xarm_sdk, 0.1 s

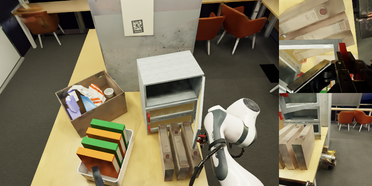R 489 -23 491, 8 32 -94, -98 22 0, 14. Camera 5 207 1389, 66 10 -74, 7 -99 -7
arm.set_servo_cartesian([489.2, -23.2, 491.4, -179.7, 19.2, -102.7])
arm.set_gripper_position(130)

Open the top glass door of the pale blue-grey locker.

arm.set_servo_cartesian([488.5, -112.5, 491.4, -179.8, 19.8, -87.2])
arm.set_gripper_position(0)
